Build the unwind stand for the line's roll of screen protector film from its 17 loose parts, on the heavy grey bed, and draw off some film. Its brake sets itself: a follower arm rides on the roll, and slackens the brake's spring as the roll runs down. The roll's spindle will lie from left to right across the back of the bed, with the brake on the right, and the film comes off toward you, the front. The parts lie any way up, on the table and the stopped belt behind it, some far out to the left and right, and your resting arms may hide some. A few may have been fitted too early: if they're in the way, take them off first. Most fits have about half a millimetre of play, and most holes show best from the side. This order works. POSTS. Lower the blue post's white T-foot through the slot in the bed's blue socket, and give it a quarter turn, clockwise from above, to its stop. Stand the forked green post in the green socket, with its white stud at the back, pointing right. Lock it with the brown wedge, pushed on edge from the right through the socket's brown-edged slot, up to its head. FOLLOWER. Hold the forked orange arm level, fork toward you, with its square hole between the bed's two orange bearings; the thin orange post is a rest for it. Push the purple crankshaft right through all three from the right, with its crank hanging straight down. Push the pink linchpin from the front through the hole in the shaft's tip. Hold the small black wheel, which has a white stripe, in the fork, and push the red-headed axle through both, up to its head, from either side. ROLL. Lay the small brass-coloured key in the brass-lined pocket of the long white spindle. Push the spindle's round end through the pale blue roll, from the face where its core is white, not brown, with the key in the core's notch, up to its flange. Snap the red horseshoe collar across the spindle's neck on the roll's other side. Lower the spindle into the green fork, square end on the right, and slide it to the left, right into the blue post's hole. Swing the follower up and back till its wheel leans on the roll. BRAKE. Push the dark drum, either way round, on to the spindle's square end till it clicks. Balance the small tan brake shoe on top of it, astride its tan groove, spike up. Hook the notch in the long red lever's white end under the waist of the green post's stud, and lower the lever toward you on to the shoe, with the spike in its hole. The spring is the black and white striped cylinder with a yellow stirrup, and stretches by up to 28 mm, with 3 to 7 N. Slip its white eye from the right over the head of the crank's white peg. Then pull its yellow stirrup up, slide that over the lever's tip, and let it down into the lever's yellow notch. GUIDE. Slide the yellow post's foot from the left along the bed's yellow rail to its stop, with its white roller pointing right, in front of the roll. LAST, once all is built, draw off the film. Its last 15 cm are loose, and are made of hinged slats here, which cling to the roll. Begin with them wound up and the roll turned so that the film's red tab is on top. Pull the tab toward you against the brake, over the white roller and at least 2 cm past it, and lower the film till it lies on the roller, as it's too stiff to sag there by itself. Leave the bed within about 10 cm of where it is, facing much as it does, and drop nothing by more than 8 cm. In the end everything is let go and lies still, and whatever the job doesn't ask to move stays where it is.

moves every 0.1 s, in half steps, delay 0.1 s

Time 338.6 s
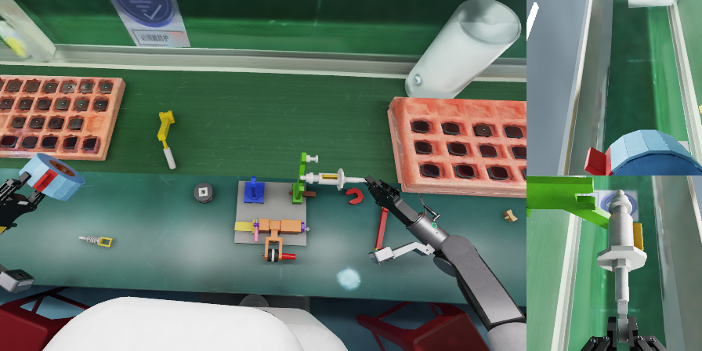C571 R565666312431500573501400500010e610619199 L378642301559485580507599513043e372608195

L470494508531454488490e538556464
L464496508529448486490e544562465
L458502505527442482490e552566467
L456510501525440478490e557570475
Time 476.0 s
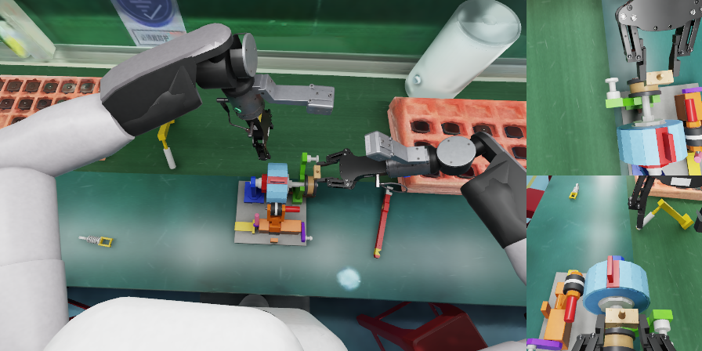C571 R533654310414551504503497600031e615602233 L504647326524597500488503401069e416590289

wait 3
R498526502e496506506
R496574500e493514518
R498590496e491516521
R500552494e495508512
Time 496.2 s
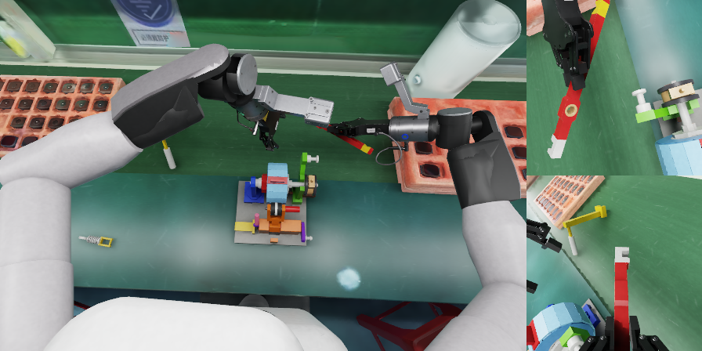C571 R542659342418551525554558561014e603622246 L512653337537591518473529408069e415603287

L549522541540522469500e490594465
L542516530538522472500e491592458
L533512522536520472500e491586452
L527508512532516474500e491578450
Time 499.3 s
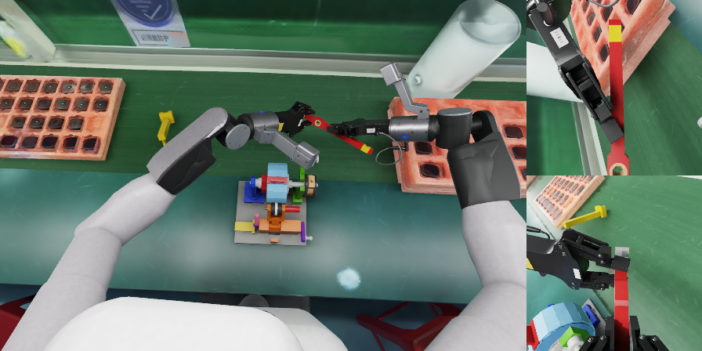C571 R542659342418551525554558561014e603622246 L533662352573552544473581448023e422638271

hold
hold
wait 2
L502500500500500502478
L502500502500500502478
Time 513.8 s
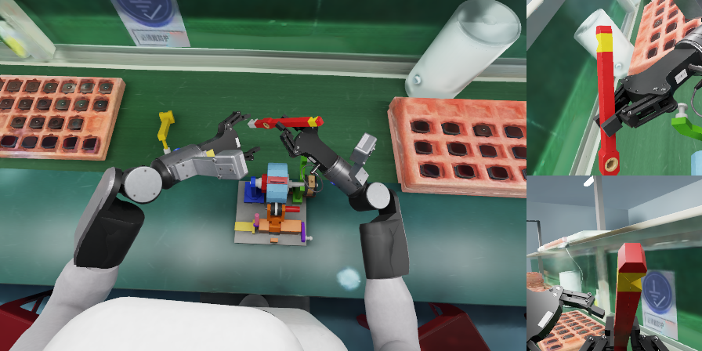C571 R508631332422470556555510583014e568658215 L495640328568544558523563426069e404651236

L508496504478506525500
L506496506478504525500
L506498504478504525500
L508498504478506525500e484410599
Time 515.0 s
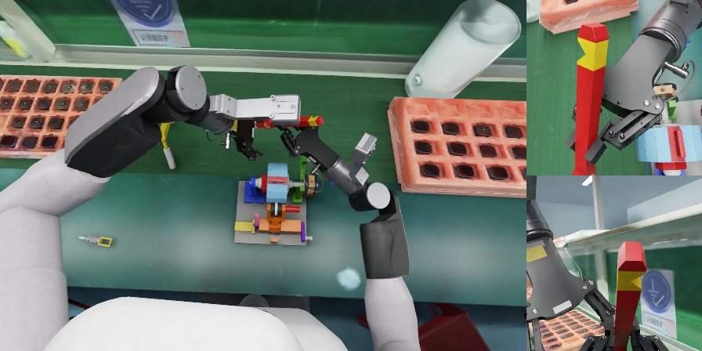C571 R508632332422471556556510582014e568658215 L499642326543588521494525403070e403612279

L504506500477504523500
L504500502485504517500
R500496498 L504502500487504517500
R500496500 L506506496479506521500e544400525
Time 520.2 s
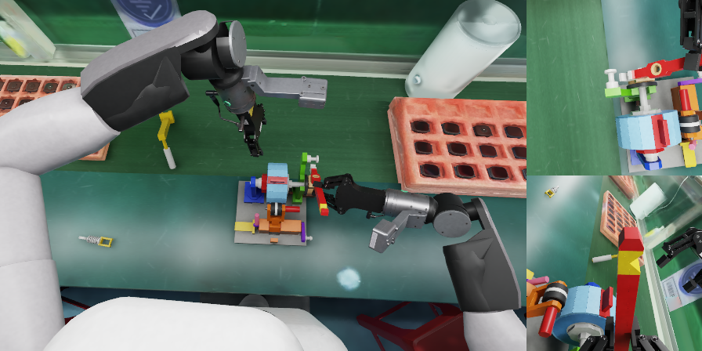C571 R528649299407525527502431572014e603631203 L500643326524597500487503401071e413586288

R500504506e508492507
R500506504
R500506506
R500506506
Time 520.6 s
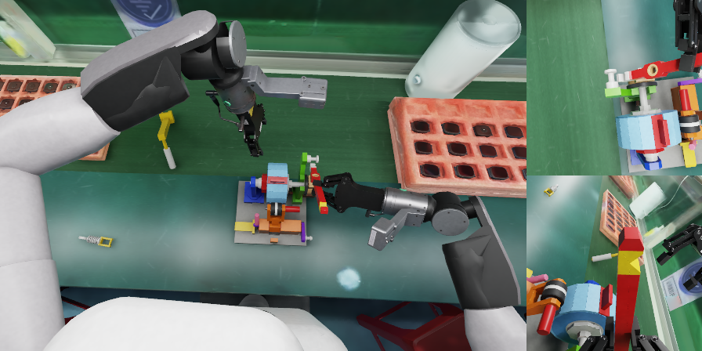C571 R528650300407525527502431572014e604631204 L500643326524597500487503401071e413586288

R500504506
R500504506
R500506506
R500506506
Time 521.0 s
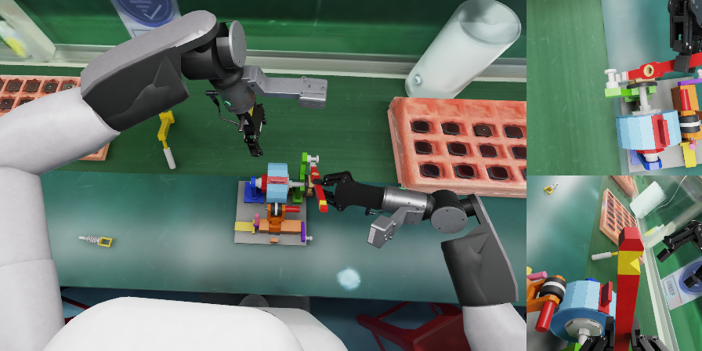C571 R528651302407525527502430572014e604631205 L500643326524597500487503401071e413586288

R500506506
R500504504
hold
hold
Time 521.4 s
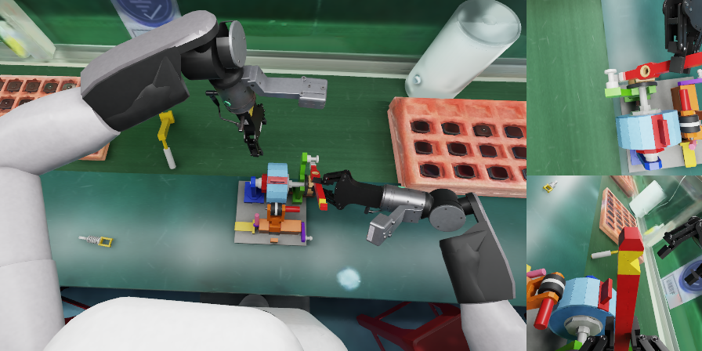C571 R528652303407525528503430572014e603632206 L500643326524597500487503401071e413586288

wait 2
R498500502
R498500504
R500498504
R500498506502500500490
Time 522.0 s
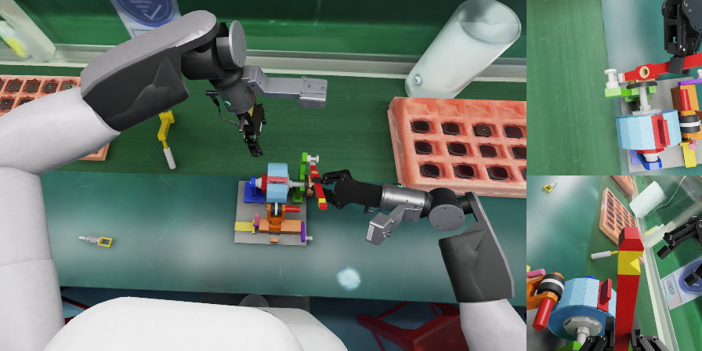C571 R528652303407525527502430572014e603632206 L500643326524597500487503401071e413586288

R500496506508500500490
R500496506514500499490
R500496504510500499490
hold
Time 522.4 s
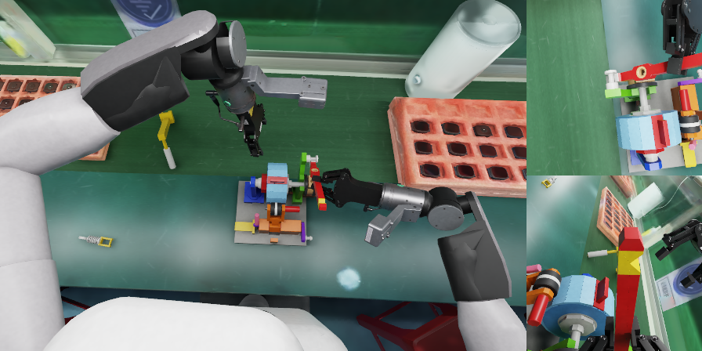C571 R528652304407524528501426568014e602633206 L500643326524597500487503401071e413586288

hold
hold
R502500500504500502490
R502504498508500502490
R502508496510500501490
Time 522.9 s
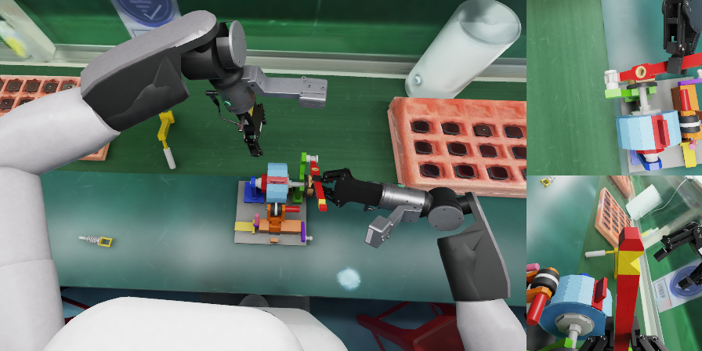C571 R528651304407523529501424565014e602634206 L500643326524597500487503401071e413586288

R500508494510500501490
R502508494510500501490
R502506496508500500490
R500506496508500500490
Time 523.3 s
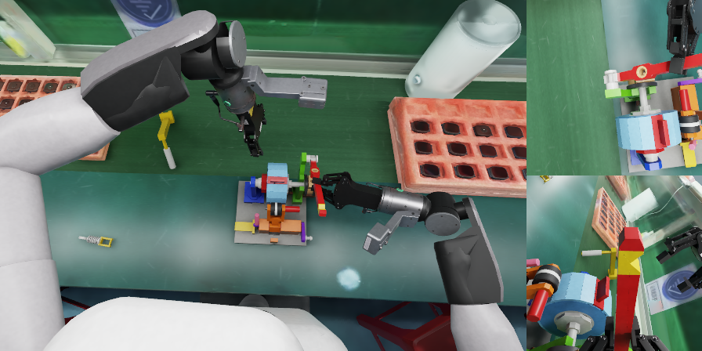C571 R528653303407521530502420560014e599636204 L500643326524597500487503401071e413586288

R500506496508500500490
R500508496508500502490
R500508496508500502490
R500508496508500500490
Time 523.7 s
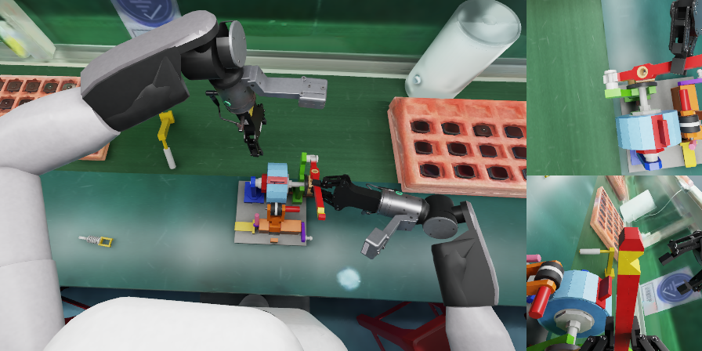C571 R528654302407519531501416555014e597638203 L500643326524597500487503401071e413586288

R500508496508500500490
R500508496508500500490
R500508496508500502490
R500508496510500501490
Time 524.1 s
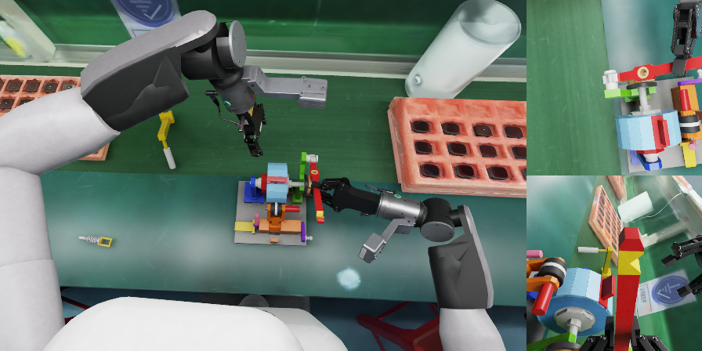C571 R528655302407518532501413550014e595641201 L500643326524597500487503401071e413586288

R500508496510500499490
R500508496508502500490
R500506496506500502490
R500506496508500502490
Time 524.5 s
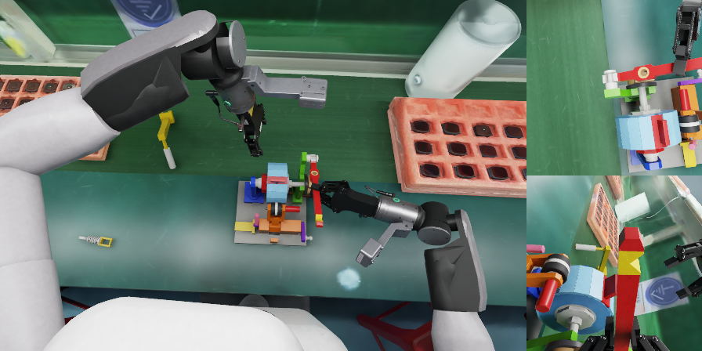C571 R528657301407516533501410544014e591644200 L500643326524597500487503401071e413586288

R502508496510500499490
R500508498510500499490
R500508498508500500490
R500506498508500502490
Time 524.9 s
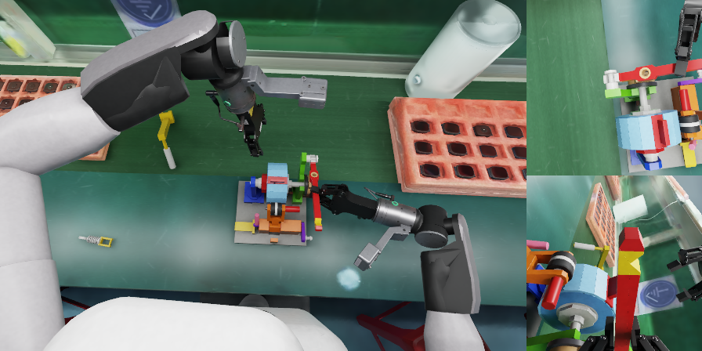C571 R528658300407514534500408539014e587646199 L500643326524597500487503401071e413586288

R500504498508500502490
R500506500508502502490
R500506500510502499490
R500506500510500499490e546466497
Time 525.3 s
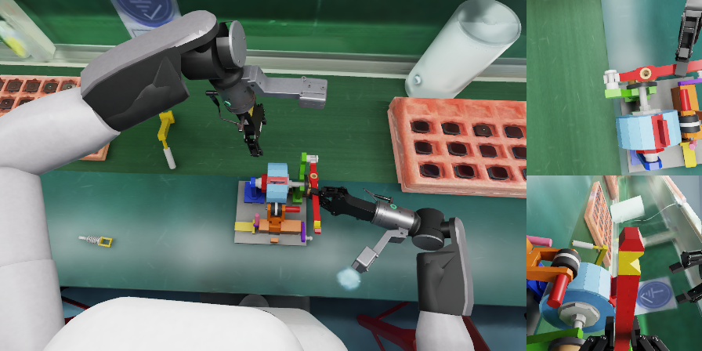C571 R528660300407512536500406533014e585648198 L500643326524597500487503401071e413586288

R500508492508498500490e552462501
R500508492508498500490
R500508494506498500490
R500504496
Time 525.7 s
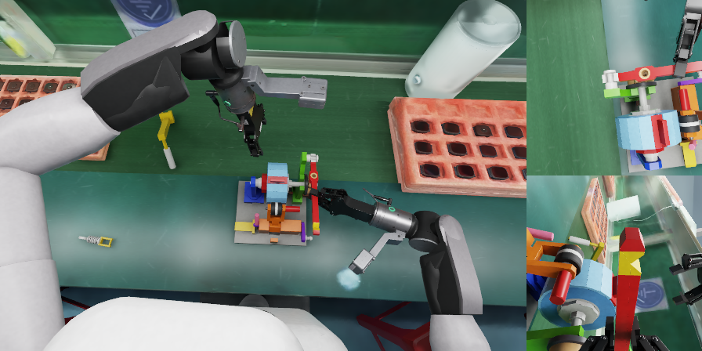C571 R528661300407510536500404527014e591643198 L500643326524597500487503401071e413586288

hold
hold
hold
R498504498502500500490
R498508496504500500490
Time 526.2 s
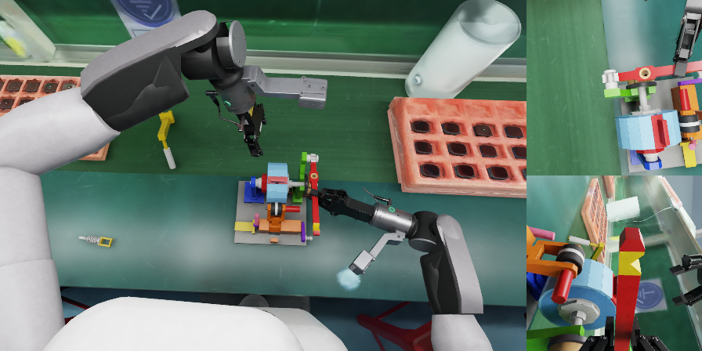C571 R528661300407510536500403525014e592642198 L500643326524597500487503401071e413586288

R498508496504500500490e508492498
R500508496506500500490
R500510498508500500490
R500508498506500502490
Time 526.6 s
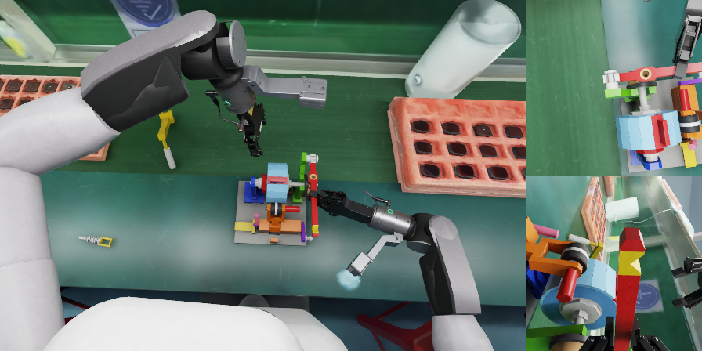C571 R528663299407509537499402521014e592642198 L500643326524597500487503401071e413586288

R498506498506500500490
R500508500508500500490
R500506500508500502490e506494502
R500508500506500500490
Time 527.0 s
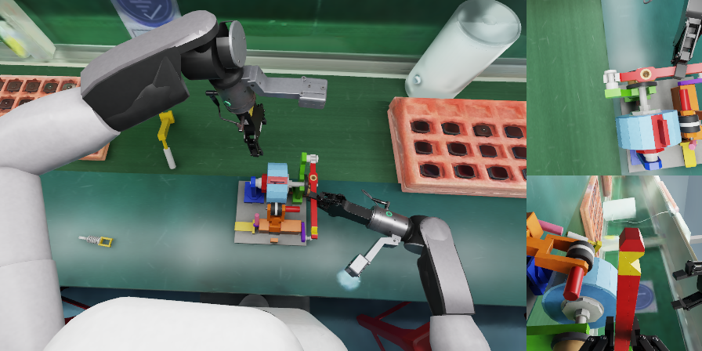C571 R528664299407506537500401516014e592642198 L500643326524597500487503401071e413586288

R500508498506500498490
R498504500508500500490
R500504502508500502490e518484507
R500504502508500502490e533474512
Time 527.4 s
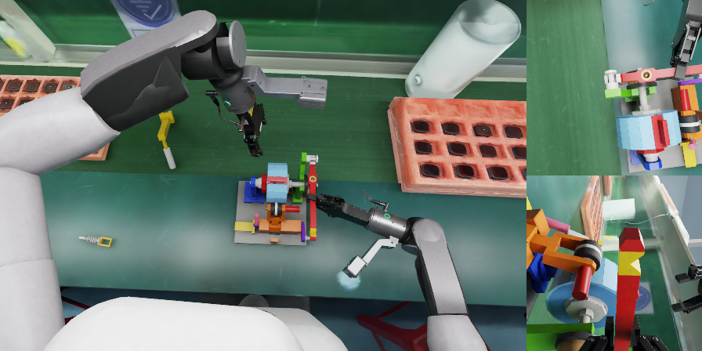C571 R528666299408505538499401511014e591642198 L500643326524597500487503401071e413586288

R500510498506498498490
R500510500506500498490
R500508500508500500490e523482511
R498506502508500502490e531474516
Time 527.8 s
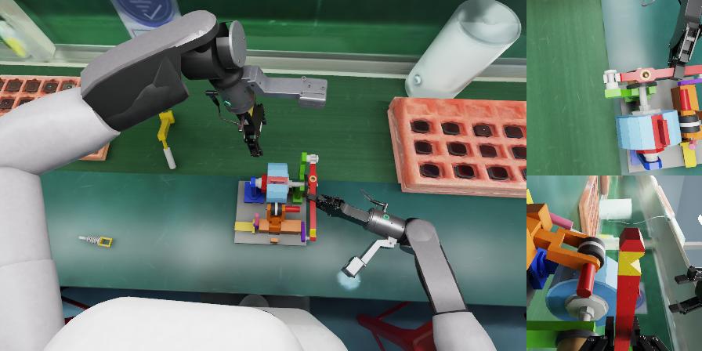C571 R528667299408503538499400505014e595640199 L500643326524597500487503401071e413586288

R500512498506498498490
R500510500508500498490
R500510500508500498490
R500506500e515486511
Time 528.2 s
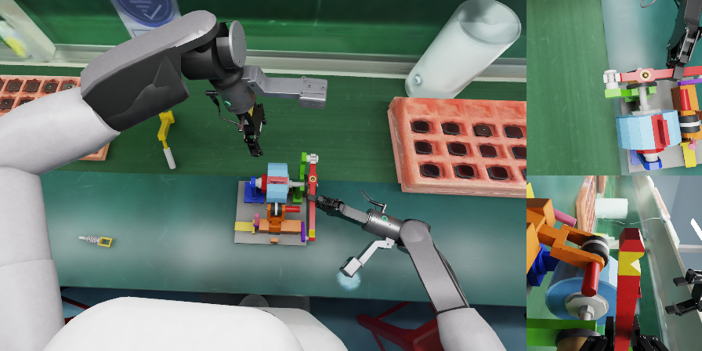C571 R528668299408501538499400499014e599637201 L500643326524597500487503401071e413586288

R500506502e517484511
R500500500500500500490
hold
hold
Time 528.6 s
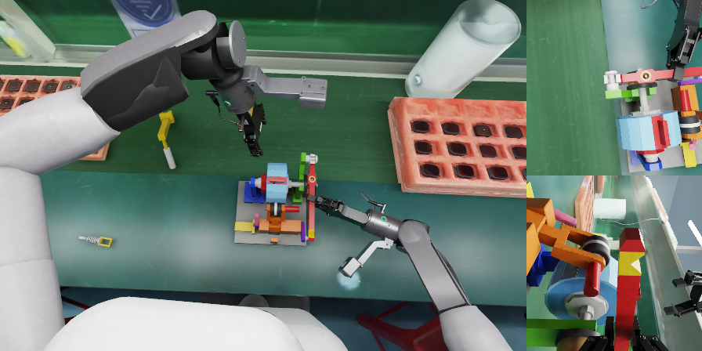C571 R527668299407500538499400498014e600635203 L500643326524597500487503401071e413586288

hold
R500502500500500500524
R500502500500500500524
R500502500500500498520
R500500500500500498505
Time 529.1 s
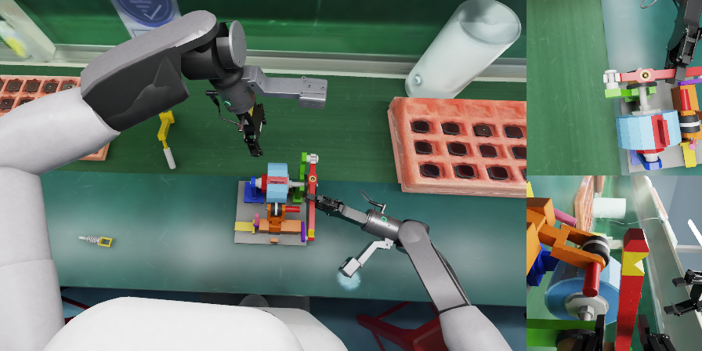C571 R527668299408500538499400498033e600635202 L500643326524597500487503401071e413586288

hold
hold
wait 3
R510498495
R521496491
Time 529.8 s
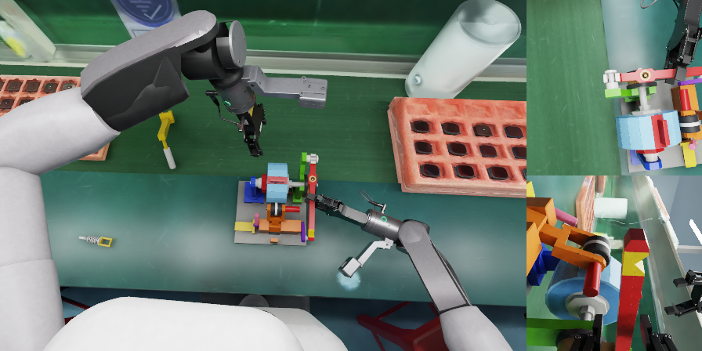C571 R528668299408500538499400498036e601634202 L500643326524597500487503401071e413586288

R527496488
R527498488e526466504
R525498488e526464506
R521502489
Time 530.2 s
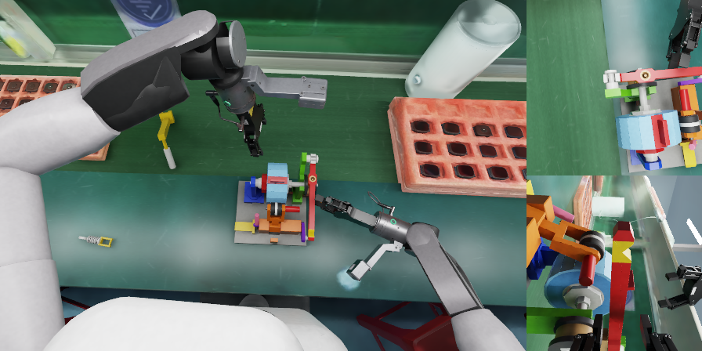C571 R533666297408500539499400498036e604630202 L500643326524597500487503401071e413586288

R515502491
R521468491500500500534
R527434488500500500534
R517454491500498498523e530442500
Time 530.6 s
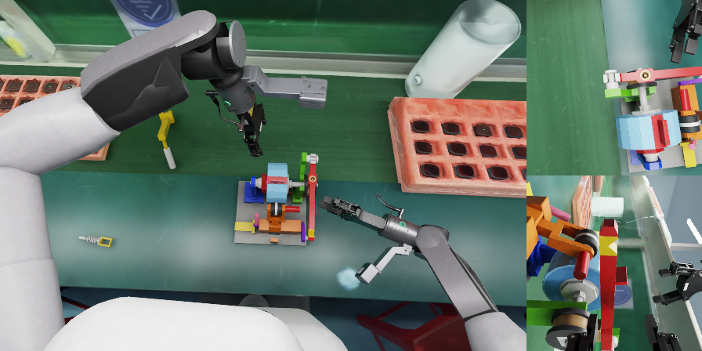C571 R537661295408499539500400498055e607625201 L500643326524597500487503401071e413586288

R504492492500498498506e516470505
R500506494
hold
hold
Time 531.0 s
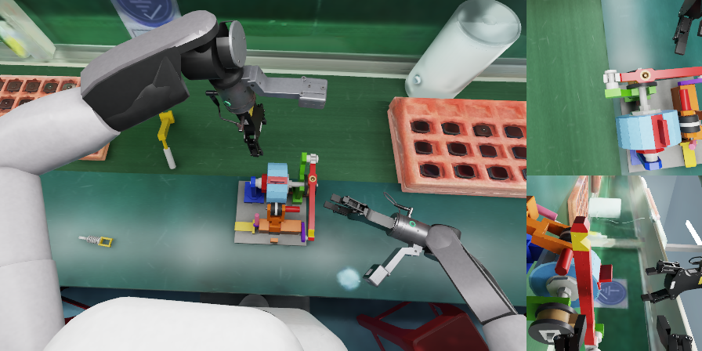C571 R538658294408500538499400498069e610618201 L500643326524597500487503401071e413586288

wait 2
L502502500e498504500
L504504494498500494500e494512498
L507508488493500488500e488524497
L507510482489500485500e484536493
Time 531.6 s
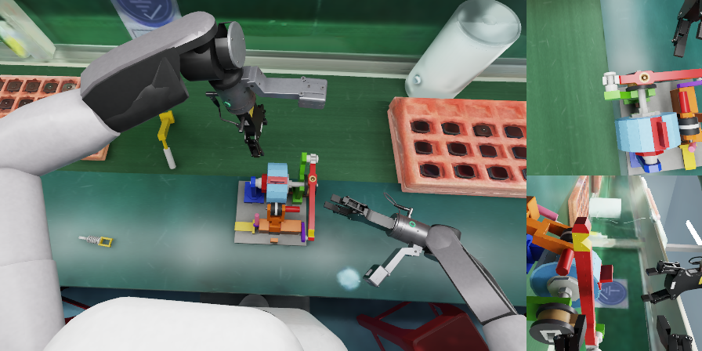C571 R538658294408500538499400498069e610618201 L500643325526597499487503401071e412588288

L511512475487500483500e481548491
L510512471485500477500e477558485
L506514470482500473500e471566480
L500514472482498471500e466572472
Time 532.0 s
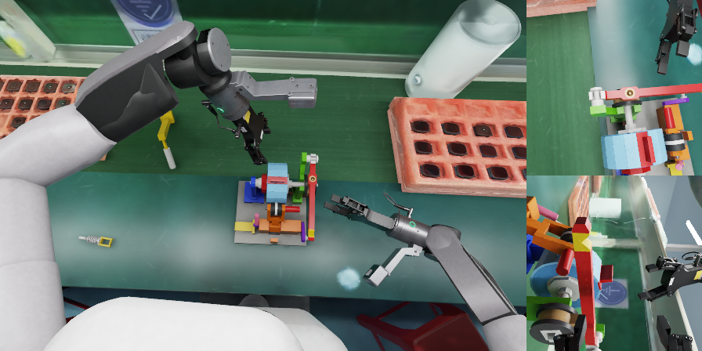C571 R538658294408500538499400498069e610618201 L502645320539592490487495401071e408597285

L496512474482494469500e464576464
L489510477482492467500e461578454
L477512481482488467500e457578445
L465512486484486467500e456576433
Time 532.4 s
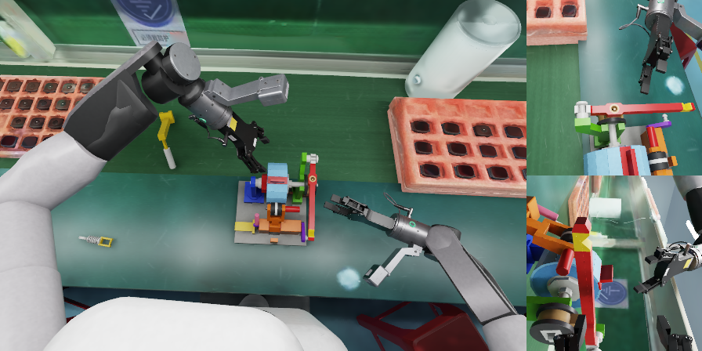C571 R538658294408500538499400498069e610618201 L501646316559579482488486402071e401611278

L453514489486482469500e453572423
L441516492488480471500e453564415
L429520492488478475500e452556407
L417524493491476479500e452544401
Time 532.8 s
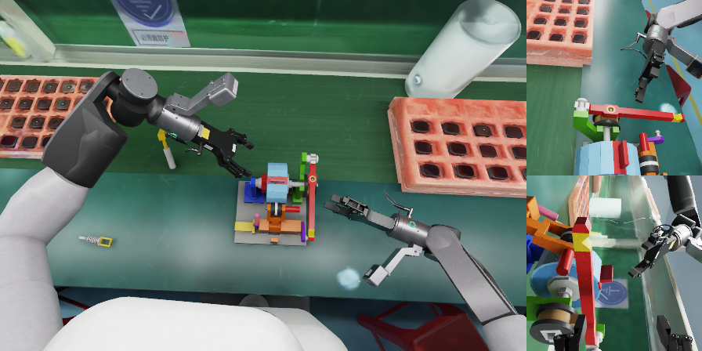C571 R538658294408500538499400498069e610618201 L492648314576563484496480402071e392624263

L409524490495476482500e452532397
L403526486497474486500e454518395
L401524482498476492500e456504397
L400524478500478498500e458490402
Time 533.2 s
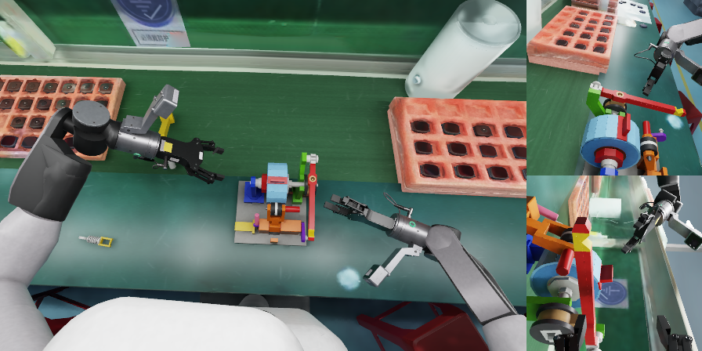C571 R538658294408500538499400498069e610618201 L474651313585552496510477403071e383630243

L404518476502480502500e460478408
L410516471502484504500e463468414
L418512467502488508500e467458424
L428508466505492510500e470452434
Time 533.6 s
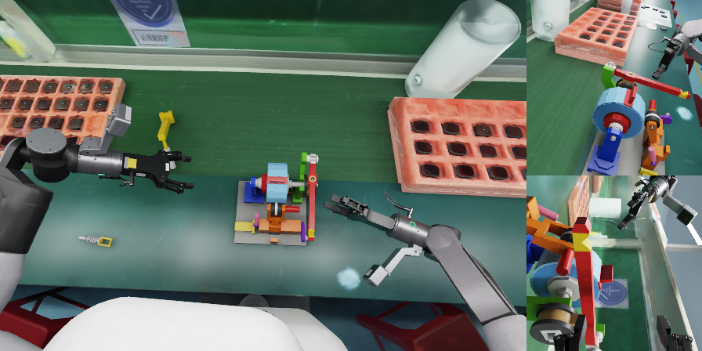C571 R538658294408500538499400498069e610618201 L456654308585553508522479405071e375625226

L440500466505496512500e473446444
L452498467505500514500e475442455
L464496468505502512500e478442465
L476494467505506512500e482444475
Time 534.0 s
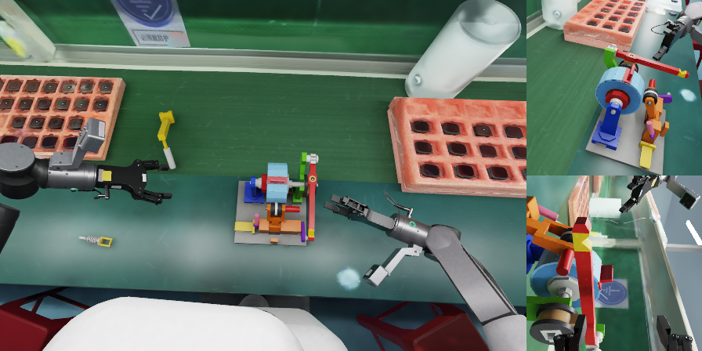C571 R538658294408500538499400498069e610618201 L445653302580558512526485405071e370615216

L486494469505508512500e485446483
L496492472505510510500e488450493
L504494474502512508500e490456499
L509494475502512506500e492462504
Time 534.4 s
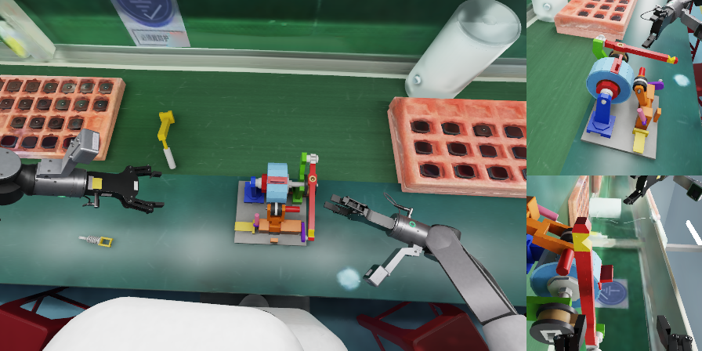C571 R538658294408500538499400498069e610618201 L443651297577563510521490403071e367605213

L511494479502512504500e492466504
L513496481502510504500e494472506
L513498485502508504500e496480506
L511498487500506502500e498486506
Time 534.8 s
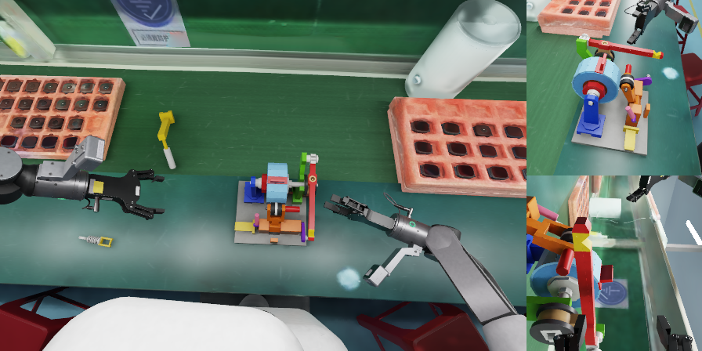C571 R538658294408500538499400498069e610618201 L445650293576565506514492401071e365599214

L506498494e498492504
Le500496504
hold
hold
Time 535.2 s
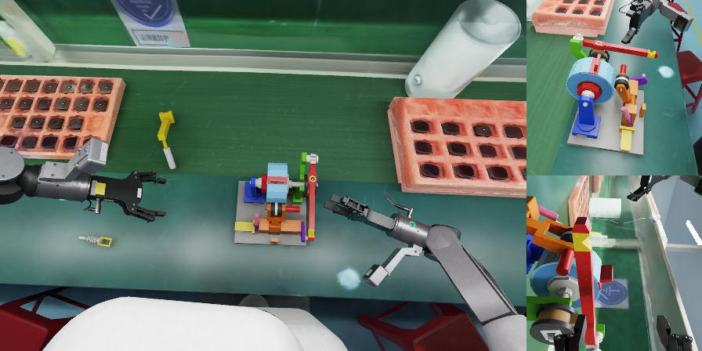C571 R538658294408500538499400498069e610618201 L446650292576565505513492401071e365598214

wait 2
L492508504502502502500e500498502
L465528516506500508500e500498500
L424558531513498517500e500496496
L386584533516498527500e500496492
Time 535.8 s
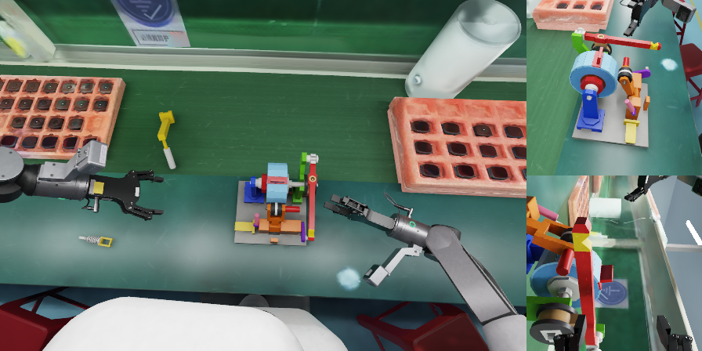C571 R538658294408500538499400498069e610618201 L441653295573568507512497401071e365597214

L355604525514500535500e499496490
L330616508512504539500e501496490
L313620483507510544500e501496490
L305616456501514546500e501494488
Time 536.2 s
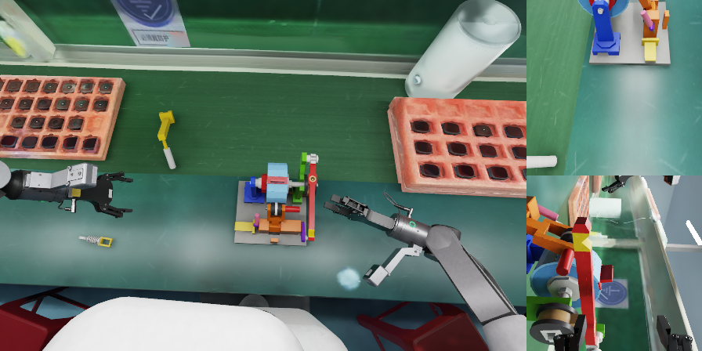C571 R538658294408500538499400498069e610618201 L411674298553584513506512401071e365596213

L309604431493516543500e501494490
L324586415488516539500e501494490
L348566413486516533500e500494492
L385546423485514523500e500496494
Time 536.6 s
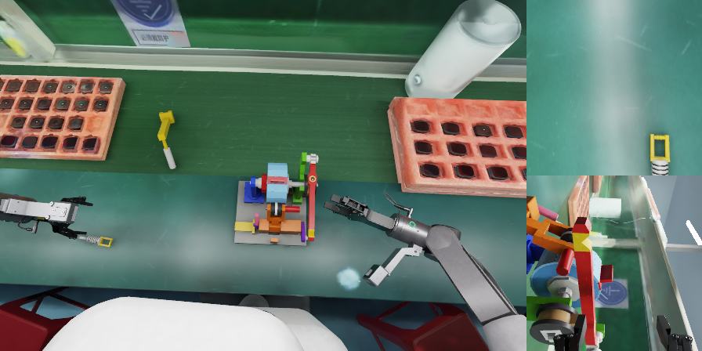C571 R538658294408500538499400498069e610618201 L375694285528596504489507401071e365595211

L429526450489508515500e500498498
L470510476494502506500e500498498
L494502492
hold
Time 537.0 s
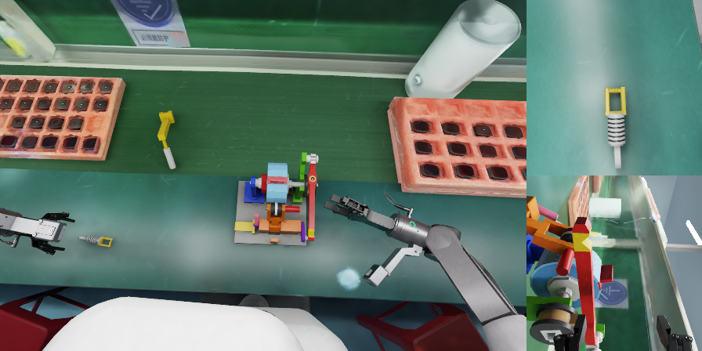C571 R538658294408500538499400498069e610618201 L362698277519598497484501401071e365595210

hold
hold
L512514497e498498504
L538538494e499494514
L547546487496500500500e497494516
